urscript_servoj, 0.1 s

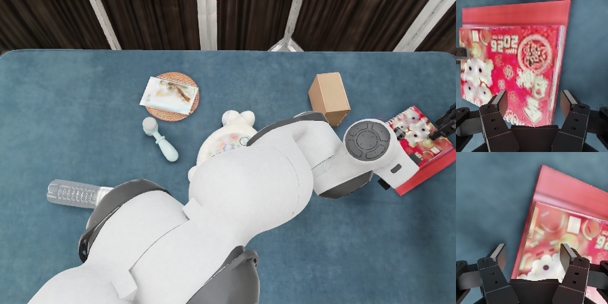R joints -32 60 5 -63 2 109 55, 633 -565 24, -15 22 -96, -76 60 26, 60. L joints -34 61 -18 -78 23 169 36, 547 -391 41, 28 -48 -83, -56 63 -54, 60. Camera 228 -3 815, 37 0 -93, 4 -100 2
servoj([-0.5560, 1.0428, 0.0949, -1.1027, 0.0385, 1.9045, 0.9531]) # right
rq_move(76) # right
servoj([-0.5848, 1.0633, -0.3219, -1.3697, 0.4011, 2.9523, 0.6292]) # left
rq_move(75) # left

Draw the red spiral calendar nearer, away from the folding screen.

servoj([-0.5504, 0.9685, 0.0958, -1.2343, 0.0266, 1.9562, 0.9440]) # right
rq_move(75) # right
servoj([-0.5949, 1.1282, -0.3289, -1.2819, 0.3952, 2.9437, 0.6400]) # left
rq_move(74) # left
